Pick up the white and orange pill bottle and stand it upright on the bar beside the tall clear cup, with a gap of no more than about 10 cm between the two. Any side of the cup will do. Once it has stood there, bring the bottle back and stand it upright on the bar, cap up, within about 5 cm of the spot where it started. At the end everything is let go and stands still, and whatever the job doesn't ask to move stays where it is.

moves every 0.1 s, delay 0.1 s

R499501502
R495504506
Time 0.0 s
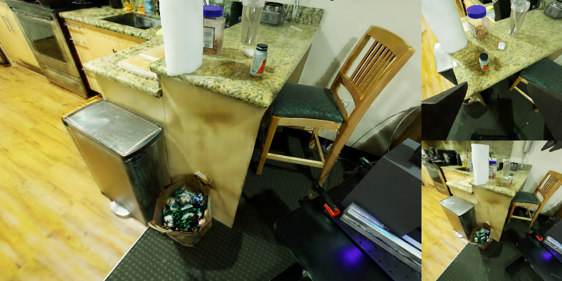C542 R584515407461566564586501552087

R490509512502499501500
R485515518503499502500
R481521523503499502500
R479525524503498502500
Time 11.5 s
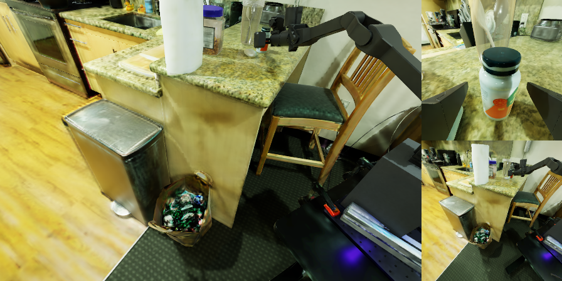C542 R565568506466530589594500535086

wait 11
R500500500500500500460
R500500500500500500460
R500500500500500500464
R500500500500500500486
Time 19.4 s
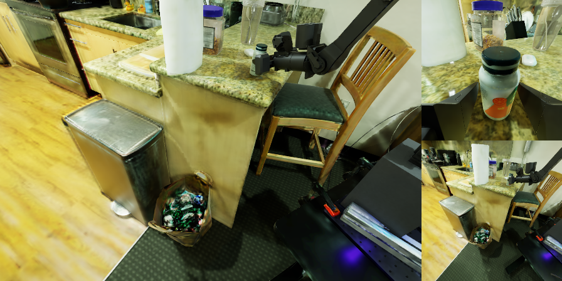C542 R548568442443529577581500559077

R500502499500500500509
hold
hold
hold
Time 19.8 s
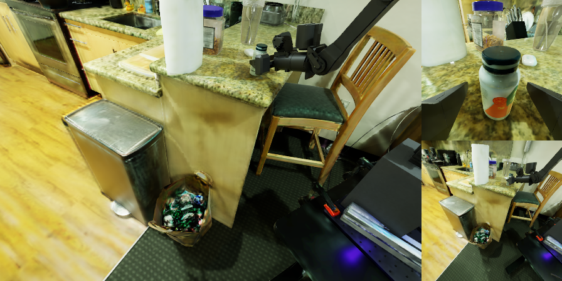C542 R548568442443528577581500559086

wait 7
R502496496499500499500
R509486487498500499500
R518475476497500498500
R525471466497500498500
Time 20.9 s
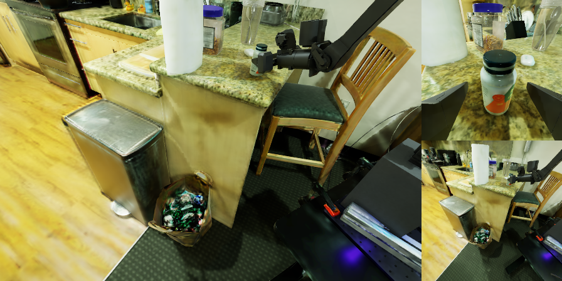C542 R552563437444531577581500559086

R527473462497500498500
R525481465497500498500
R517490476
R508496490
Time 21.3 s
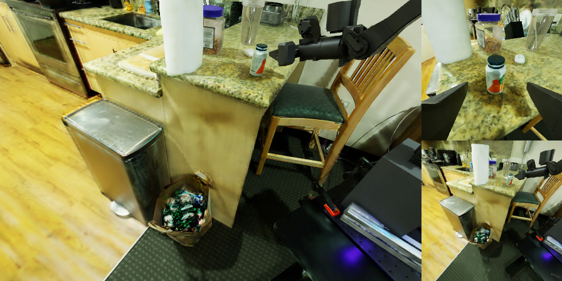C542 R561554425444535575581501559086

R502499498
hold
hold
hold
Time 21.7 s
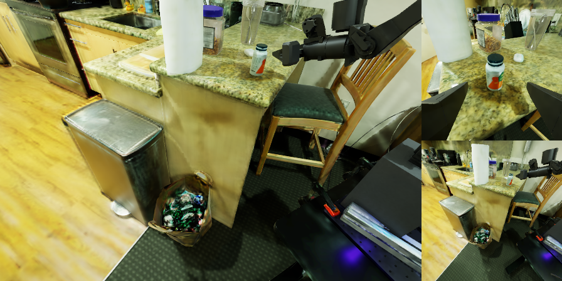C542 R562554424444535575581501559086

hold
hold
hold
hold
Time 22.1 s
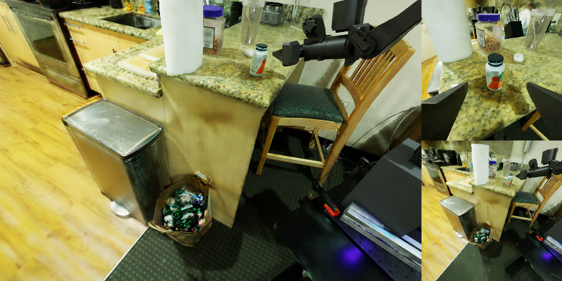C542 R562554424444535575581501559086

hold
hold
hold
hold
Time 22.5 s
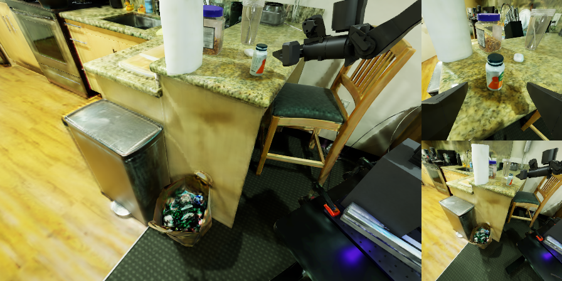C542 R562554424444535575581501559086

hold
hold
hold
hold
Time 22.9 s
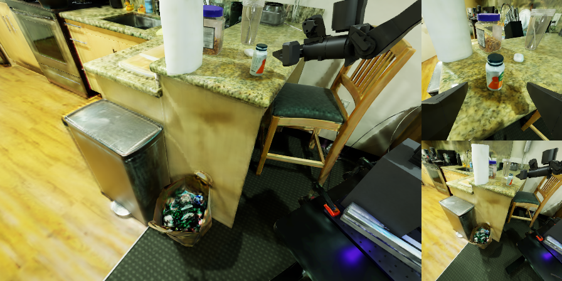C542 R562554424444535575581501559086

done
